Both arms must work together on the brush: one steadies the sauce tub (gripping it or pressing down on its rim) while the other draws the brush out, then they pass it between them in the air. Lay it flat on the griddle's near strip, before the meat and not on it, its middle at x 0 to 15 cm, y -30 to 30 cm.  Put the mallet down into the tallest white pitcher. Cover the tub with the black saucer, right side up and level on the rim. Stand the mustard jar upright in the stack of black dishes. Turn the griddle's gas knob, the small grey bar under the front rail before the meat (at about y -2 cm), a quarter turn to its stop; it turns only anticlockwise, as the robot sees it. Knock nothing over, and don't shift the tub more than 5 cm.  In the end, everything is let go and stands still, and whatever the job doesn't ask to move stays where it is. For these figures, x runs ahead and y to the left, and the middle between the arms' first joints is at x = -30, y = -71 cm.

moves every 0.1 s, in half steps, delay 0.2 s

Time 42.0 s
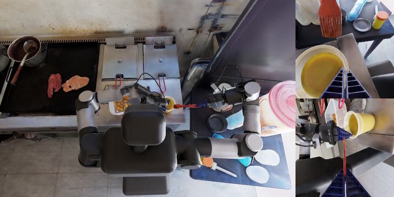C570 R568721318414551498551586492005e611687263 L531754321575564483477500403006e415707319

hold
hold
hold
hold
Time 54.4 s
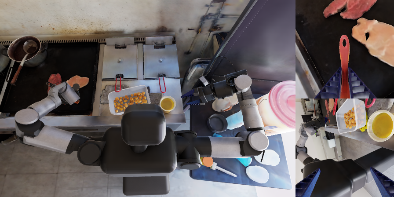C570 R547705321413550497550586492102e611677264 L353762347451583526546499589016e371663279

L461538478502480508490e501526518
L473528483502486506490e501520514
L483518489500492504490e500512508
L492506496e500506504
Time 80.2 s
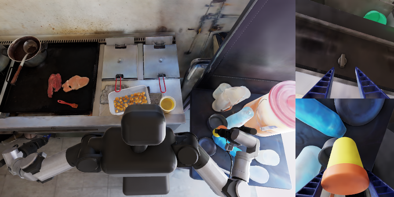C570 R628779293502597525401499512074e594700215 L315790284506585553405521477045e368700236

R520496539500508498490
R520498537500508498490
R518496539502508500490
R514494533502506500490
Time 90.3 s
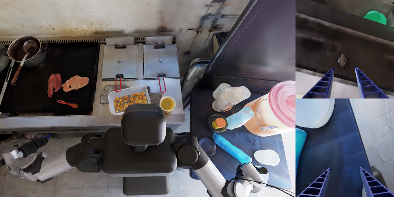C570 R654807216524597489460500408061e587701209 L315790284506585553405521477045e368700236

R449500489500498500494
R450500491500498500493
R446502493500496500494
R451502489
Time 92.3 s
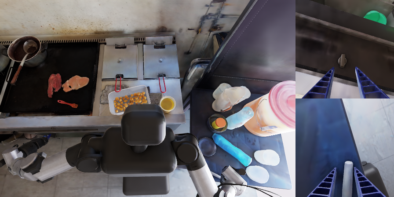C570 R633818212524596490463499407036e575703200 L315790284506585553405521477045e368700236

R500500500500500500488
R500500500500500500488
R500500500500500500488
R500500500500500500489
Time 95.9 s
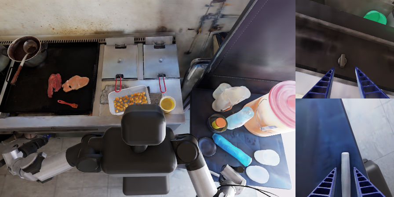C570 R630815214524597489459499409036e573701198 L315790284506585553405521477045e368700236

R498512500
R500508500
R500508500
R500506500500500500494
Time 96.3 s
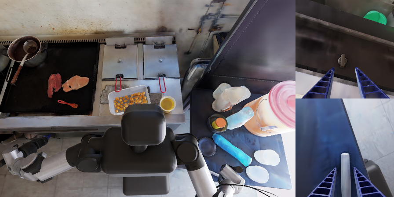C570 R630817214524597489459499409036e573703199 L315790284506585553405521477045e368700236

R500504500500500500494
R500502500500500500488
R500502500500500500488
R500502500500500500488
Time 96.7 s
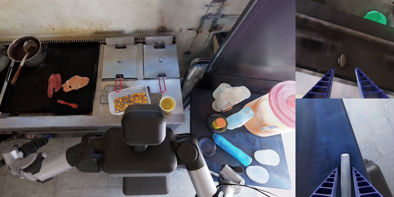C570 R630818214524597489459499409029e573703199 L315790284506585553405521477045e368700236

R500502500500500500488
R500500500500500500490
R500500502500500500494
R500500502500500500494
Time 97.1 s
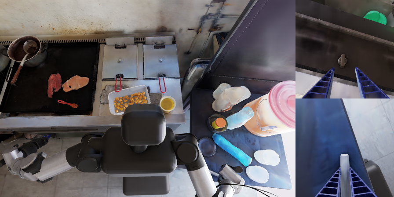C570 R630818213524597489459499409018e573704199 L315790284506585553405521477045e368700236

R500500500500500500494
R498500500500500500504
R498500502
hold
hold
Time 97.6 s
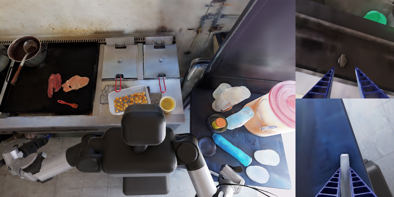C570 R630818213524596489459499409018e573704199 L315790284506585553405521477045e368700236

hold
R498492500
R496484500502500502500
R494466500504500506500
R494450502504500508500
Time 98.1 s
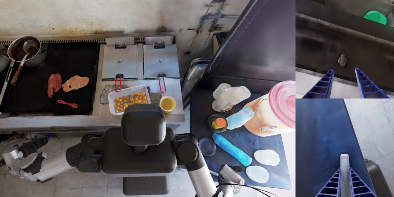C570 R629817214523597489459500409018e573702199 L315790284506585553405521477045e368700236

R492436506504498508500
R486432507503498510500
R477432511503498512500
R471432512505498512500
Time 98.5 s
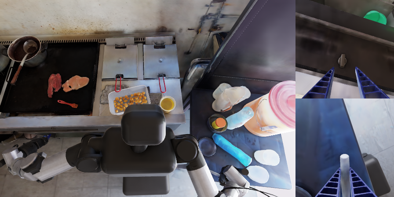C570 R626808215516598493459500409018e573695197 L315790284506585553405521477045e368700236

R465438516505498512500
R461442516503500512500
R461452518503500510500
R465460514504498508500
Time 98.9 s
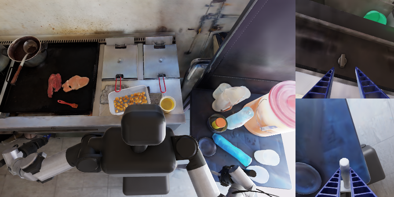C570 R619795219507600497459500409018e571686195 L315790284506585553405521477045e368700236

R475472511504498506500
R484482507
R494490502
R498496498
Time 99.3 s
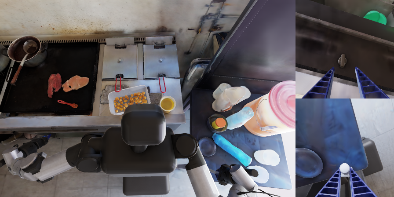C570 R612788222501600500460500409018e569681194 L315790284506585553405521477045e368700236

R502498498
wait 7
R500498500500500502490
R500496500
R502486502500498500490
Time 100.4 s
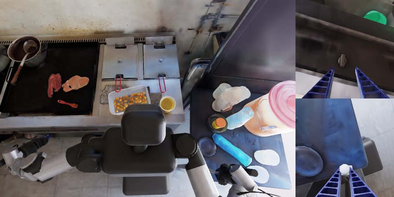C570 R611788222501600500460500409018e568680194 L315790284506585553405521477045e368700236

R502476504500496498490
R503460514500492494490
R505448524502488494490
R508436542502484492490
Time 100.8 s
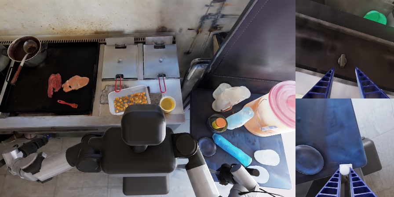C570 R612784223502600499462500408018e568677194 L315790284506585553405521477045e368700236

R515428555501480488490
R520428571503476488490
R524430579503476488490
R529432588503478488490
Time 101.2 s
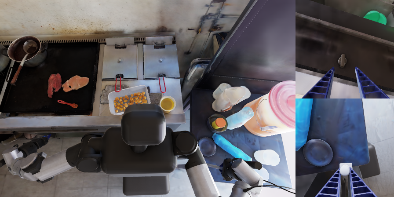C570 R614771232508600501473503404018e567670195 L315790284506585553405521477045e368700236

R529434592501478488490
R531436592501476488490
R529436592503476488490
R531436590503476486490
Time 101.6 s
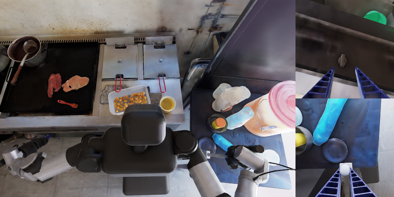C570 R620757249516599504489506401018e574664199 L315790284506585553405521477045e368700236

R529436590503476486490
R529436592503478488490
R531434592503478488490
R533434592503478488490
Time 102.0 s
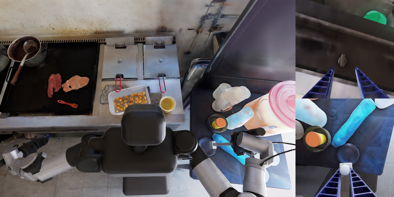C570 R626744267524597509507507400018e582660207 L315790284506585553405521477045e368700236

R533434592503478488490
R533434592503478486490
R533434594505478486490
R533434594505478488490
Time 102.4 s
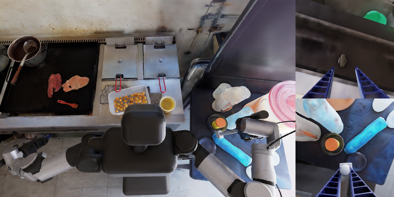C570 R632732285530594514523507403018e592657217 L315790284506585553405521477045e368700236

R533434592505478488490
R528446582503482490490
R524458571502486492490
R523464565502488492490
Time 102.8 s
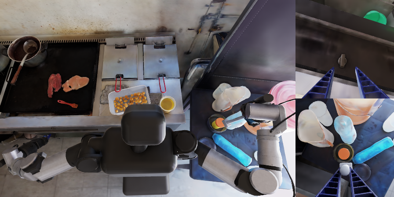C570 R638719304536591521539506408018e599655229 L315790284506585553405521477045e368700236

R516478537502494496490
R516484539502492496490
R521482555502490494490
R524478571502488494490e523516557
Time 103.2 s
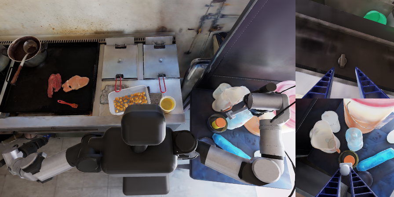C570 R642713314538589524546504411018e603655238 L315790284506585553405521477045e368700236

R516484543502494496490e516516535
R514490541502494498490
R523492555502492496490
R526490572502490494490
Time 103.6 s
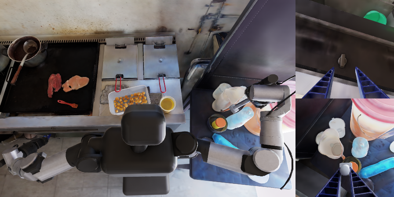C570 R646710325540588527552503415018e606657247 L315790284506585553405521477045e368700236

R518492545502494496490
R518492545502494498490
R523490555502492496490
R521490561502492496490
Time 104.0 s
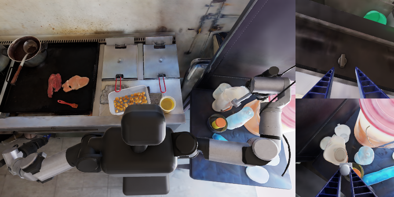C570 R650709335541586530557501418018e607657256 L315790284506585553405521477045e368700236

R516492539502494496490
R514494531
R514494531502496498490
R510494531
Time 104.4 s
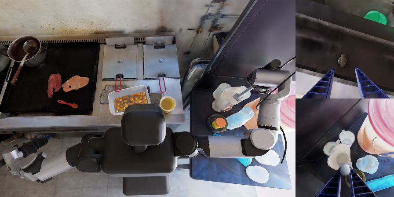C570 R654708345541585532561500421018e607658265 L315790284506585553405521477045e368700236

R509494525502496498490
R507494520
R505494516
R505494516
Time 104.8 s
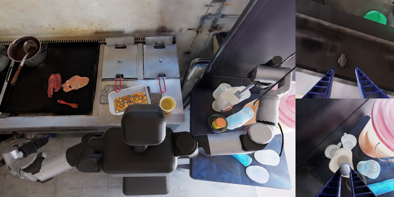C570 R655708349541585533563499423018e606659270 L315790284506585553405521477045e368700236

R505494516502498498490
R505494516
R505494516502496498490
R503494512
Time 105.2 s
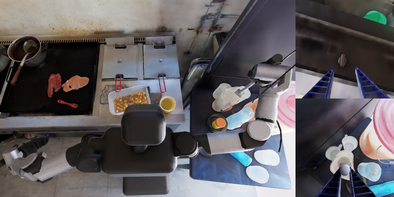C570 R657708352542584534564499423018e606659272 L315790284506585553405521477045e368700236

R502494506
R500496504
R500496504
R500496504
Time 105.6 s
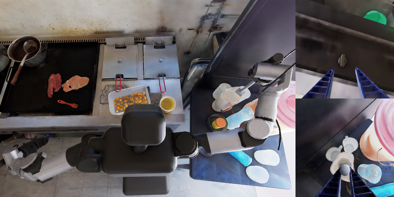C570 R657707353542584534565499424018e606659274 L315790284506585553405521477045e368700236

R500496504
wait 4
R498512500
R498524500
R500552496498502502490
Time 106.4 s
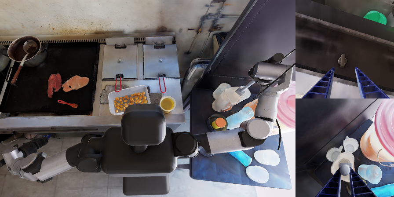C570 R657707354542584536565500424018e606659273 L315790284506585553405521477045e368700236

R502570496496502504490
R502554492
R502554494
R500566500498500502490
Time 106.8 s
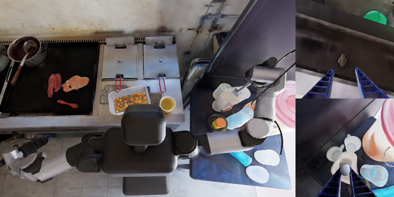C570 R657716355541584535565500424018e606660273 L315790284506585553405521477045e368700236

R502576492494500502490
R504574496494502502490
R502576498496500504490
R504566496
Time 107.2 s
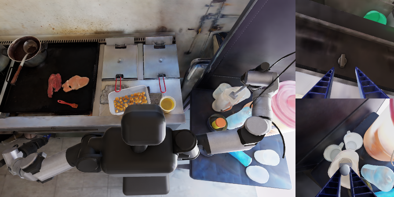C570 R657728355540585534565500424018e607662274 L315790284506585553405521477045e368700236

R508566492494502502490
R506572498494502504490
R506562496
R512560493496502502490
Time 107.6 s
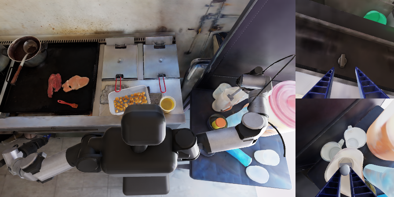C570 R657742356537587533565500424018e607665277 L315790284506585553405521477045e368700236

R510570497
R506564494496502502490
R508560492496502504490
R510558495
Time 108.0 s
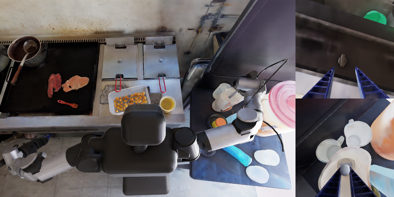C570 R658755357536588531565500424018e606670282 L315790284506585553405521477045e368700236

R508552492496500502490
R506542492
R506534496
R504530496
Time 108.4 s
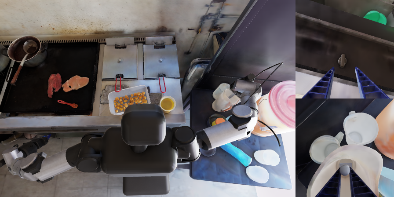C570 R658765357534589530565500424018e605675286 L315790284506585553405521477045e368700236

R506524494
R506520492
R504518492
R502518494e495506512
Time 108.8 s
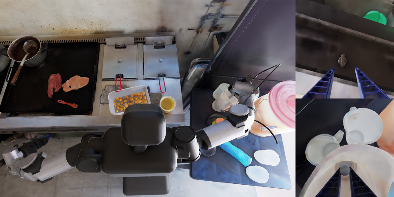C570 R659770357534589530565501424018e605678288 L315790284506585553405521477045e368700236

R502516494e493506512
R504510494
R504510496
R502508496498502500514
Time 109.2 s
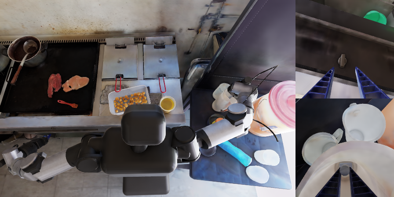C570 R659773357534589530565500424018e604679290 L315790284506585553405521477045e368700236

R502504494496502500512
R504500492498502500509
R500502494
R500504494
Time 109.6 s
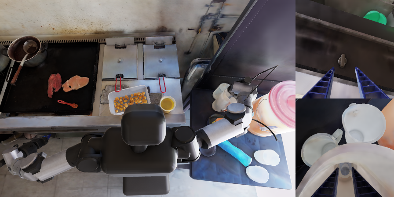C570 R659774357534589529565500424029e604680290 L315790284506585553405521477045e368700236

R502504492
R502502494
R502502496
hold
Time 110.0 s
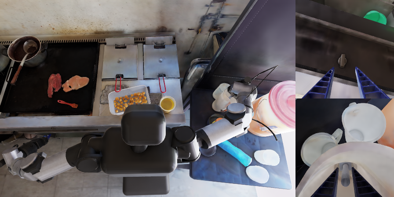C570 R659774357534590529565500424029e604680290 L315790284506585553405521477045e368700236

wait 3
R496492496
R492482494
R485458489
R477442487
R469420482
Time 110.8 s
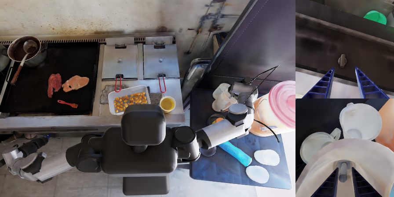C570 R658772355534590528564499423029e605677288 L315790284506585553405521477045e368700236

R461408478
R455406472504500502500
R448412469508502504500
R446438461510504505500
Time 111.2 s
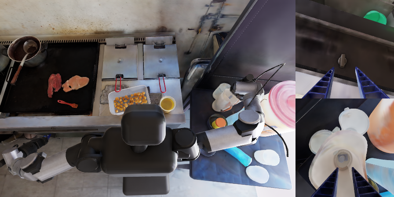C570 R653756349535590527564499423029e607666277 L315790284506585553405521477045e368700236

R448460459512508505500
R452474457512508505500
R452484455514508507500
R451496451516512507500
